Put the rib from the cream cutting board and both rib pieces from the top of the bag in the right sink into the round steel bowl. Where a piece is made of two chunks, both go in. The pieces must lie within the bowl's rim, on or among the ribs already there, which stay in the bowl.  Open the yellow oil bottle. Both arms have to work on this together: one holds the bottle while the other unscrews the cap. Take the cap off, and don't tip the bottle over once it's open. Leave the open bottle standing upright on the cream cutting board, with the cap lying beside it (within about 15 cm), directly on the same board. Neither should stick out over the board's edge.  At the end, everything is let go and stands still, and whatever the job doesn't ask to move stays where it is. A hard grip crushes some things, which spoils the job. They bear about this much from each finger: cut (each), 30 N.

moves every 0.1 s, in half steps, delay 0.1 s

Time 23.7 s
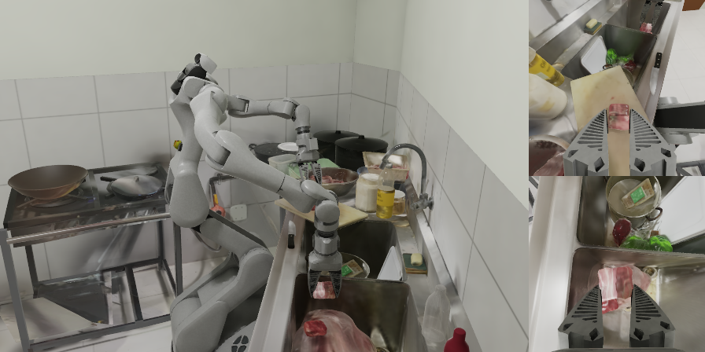C520 R550726581503599515600498493071e468611579 L555694736516587454405501470050e471607817 E500542

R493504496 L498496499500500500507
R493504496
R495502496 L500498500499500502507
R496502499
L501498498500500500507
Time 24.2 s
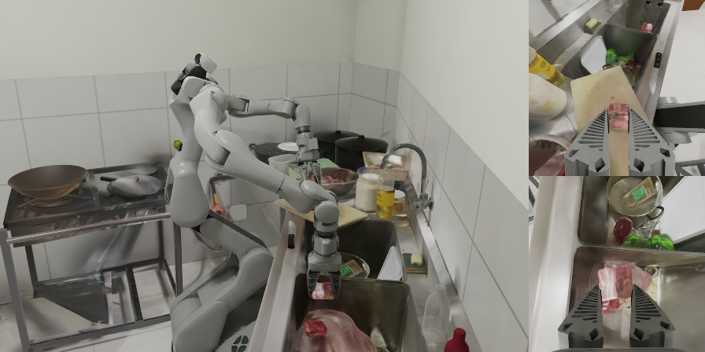C520 R549726581503599514600498493071e468611579 L555693737515587454405501470045e471607817 E500542

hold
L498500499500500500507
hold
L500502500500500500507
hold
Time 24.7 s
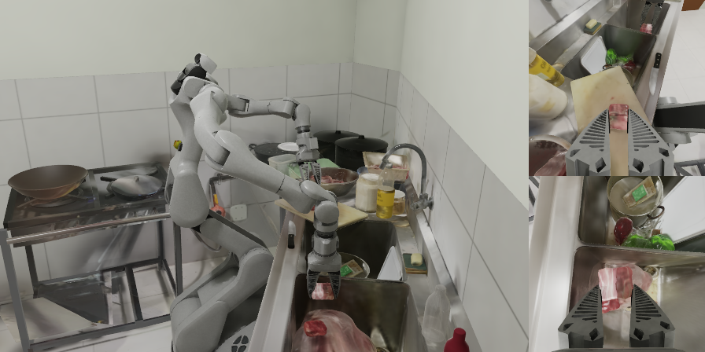C520 R549726581503599514600498493071e468611579 L555693736515587454405501470040e471607817 E500542

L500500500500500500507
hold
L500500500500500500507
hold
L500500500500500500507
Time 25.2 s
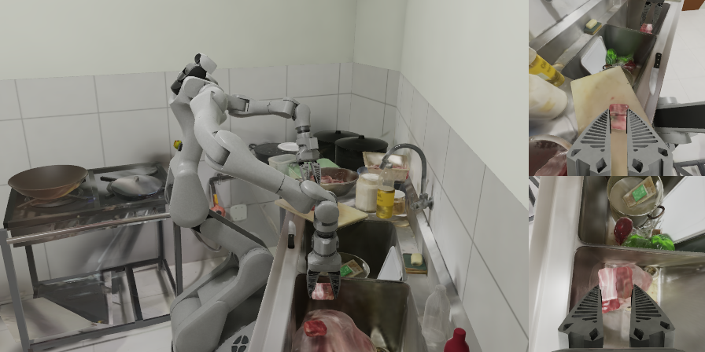C520 R549726581503599514600498493071e468611579 L555693736515587454405501470036e471607817 E500542

hold
L500500500500500500507
hold
L500500500500500500507
hold
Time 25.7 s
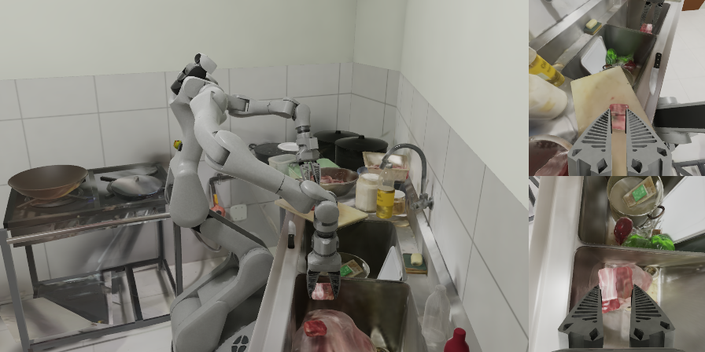C520 R549726581503599514600498493071e468611579 L555693736515587454405501470031e471607817 E500542

L500500500500500500507
hold
L500500500500500500507
hold
L500500500500500500507
